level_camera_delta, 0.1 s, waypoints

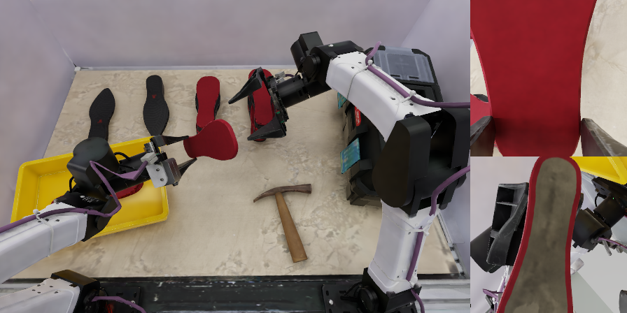R 20 467 358, -89 43 -15, 45 74 -50, 90. L -107 517 307, 87 12 48, 33 59 -74, 49. Camera 694, 0 87 49, 100 0 0

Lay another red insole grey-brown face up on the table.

R480485485486497505501 L524462516522499484460
